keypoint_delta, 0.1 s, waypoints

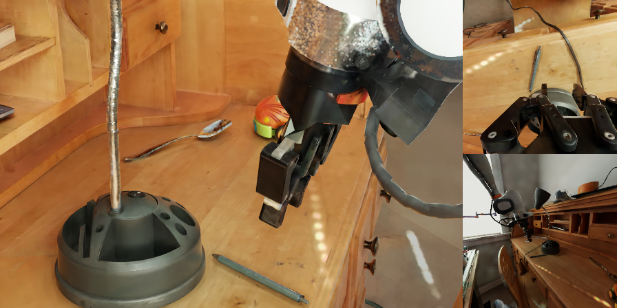R 50 328 591, -22 97 15, -50 2 -87, 38. Camera 463, 0 42 91, 100 0 0

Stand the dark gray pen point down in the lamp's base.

R499544522499499499498499509
